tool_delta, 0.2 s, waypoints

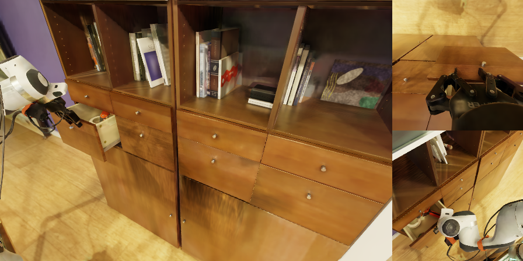R -572 476 795, 22 93 30, -88 5 47, 67. Camera 320, 1 53 85, 100 -2 0

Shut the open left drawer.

R431510524495500502499
